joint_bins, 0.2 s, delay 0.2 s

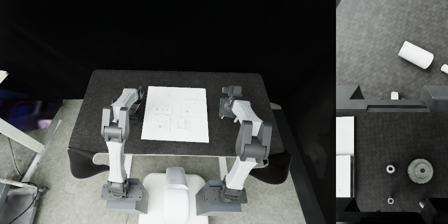R joints -6 109 77 -33 0 0, 411 -289 55, 44 -4 -90, -9 -100 0, 38. L joints -6 127 99 -73 -26 -113, 392 248 19, -14 46 -88, 97 25 -3, 35. Camera -122 18 969, 52 2 -85, 3 -100 -1

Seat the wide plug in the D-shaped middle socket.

128 128 128 128 128 128 131 128 128 128 128 128 128 118
